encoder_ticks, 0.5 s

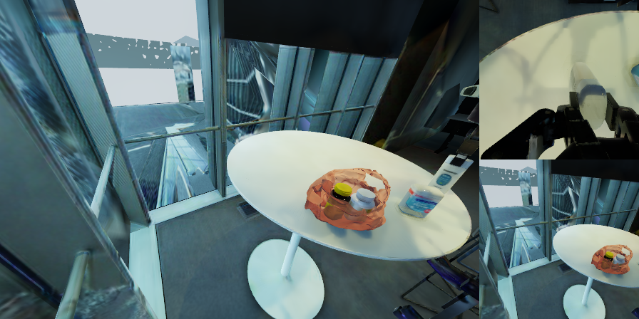R joints -15 -1 -22 -140 -4 138 -32, 383 -281 158, -1 0 -100, 1 100 0, 30. Camera 381 499 383, 73 -47 -49, -53 -85 2
1881,2035,1803,451,2003,3619,1687,30

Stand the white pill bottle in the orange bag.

1903,2003,1815,455,1991,3582,1741,0
